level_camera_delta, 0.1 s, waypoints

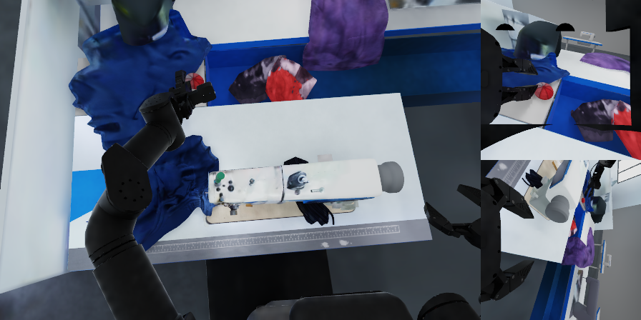R 578 792 77, -34 59 73, 90 -4 44, 108. L -190 890 486, -10 60 79, 28 78 -56, 30. Camera 948, 1 98 21, 100 -1 0

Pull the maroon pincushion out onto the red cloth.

L511498478500497496499
